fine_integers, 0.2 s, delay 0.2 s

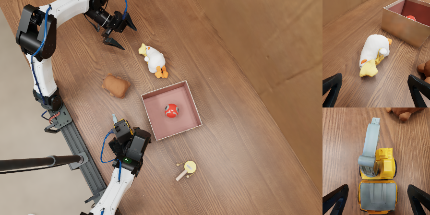R 195 -4 58, 1 57 -82, 100 -1 0, 81. L 390 319 119, 43 -75 -50, -86 -50 2, 91. Camera 282 -126 1129, 8 14 -99, 87 -49 1
19464,-414,5802,-18895,-18596,-5891,8052,39015,31910,11858,20468,-11641,11643,9101

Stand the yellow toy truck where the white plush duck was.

19452,-399,5819,-18899,-18594,-5891,7950,38999,31902,12480,20482,-11783,11779,9250
